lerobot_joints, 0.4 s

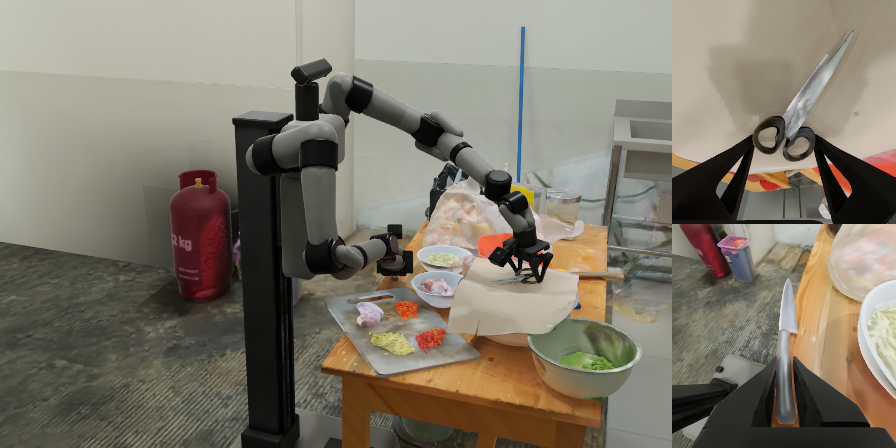R joints -19 25 -81 -109 -3 26 -30, 213 199 16, -24 75 -61, 95 31 1, 20. L joints -63 17 -68 -69 -31 10 -73, 604 65 118, 16 14 -98, -80 60 -5, 69. Torso joints 600. Base. Camera 739 -1676 865, -33 88 -34, 94 35 0
{"right_j1.pos": -18.7, "right_j2.pos": 24.9, "right_j3.pos": -80.6, "right_j4.pos": -109.4, "right_j5.pos": -3.2, "right_j6.pos": 25.5, "right_j7.pos": -30.1, "right_grip.pos": 22, "left_j1.pos": -63.0, "left_j2.pos": 17.1, "left_j3.pos": -68.2, "left_j4.pos": -69.1, "left_j5.pos": -30.8, "left_j6.pos": 9.8, "left_j7.pos": -72.7, "left_grip.pos": 77, "t1.pos": 600.0, "forward.pos": 0.0, "left.pos": 0.0, "turn_left.pos": 0.0}

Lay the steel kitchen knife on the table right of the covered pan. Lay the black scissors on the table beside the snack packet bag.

{"right_j1.pos": -20.2, "right_j2.pos": 25.9, "right_j3.pos": -81.0, "right_j4.pos": -113.4, "right_j5.pos": -2.0, "right_j6.pos": 29.1, "right_j7.pos": -30.0, "right_grip.pos": 15, "left_j1.pos": -64.8, "left_j2.pos": 18.7, "left_j3.pos": -68.3, "left_j4.pos": -71.9, "left_j5.pos": -29.2, "left_j6.pos": 10.3, "left_j7.pos": -73.8, "left_grip.pos": 71, "t1.pos": 600.0, "forward.pos": 0.0, "left.pos": 0.0, "turn_left.pos": 0.0}
